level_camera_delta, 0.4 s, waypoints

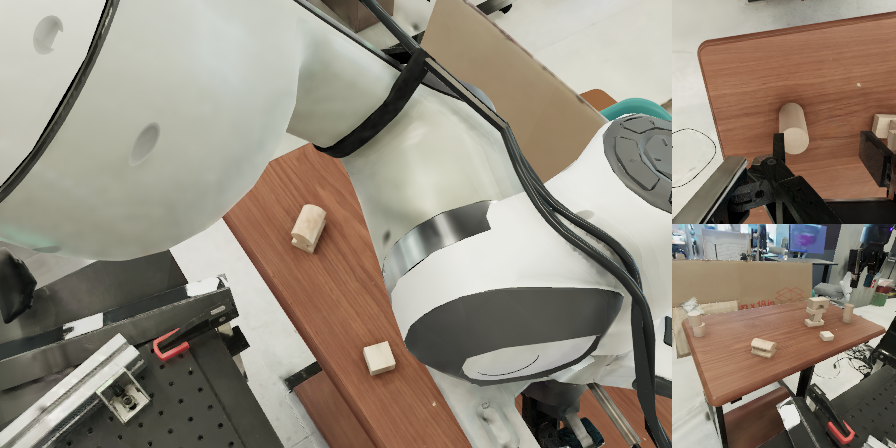R 156 594 205, -2 100 -1, -43 0 90, 58. Camera 733, 0 82 57, 100 0 0

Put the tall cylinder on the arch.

R536544499501500498501
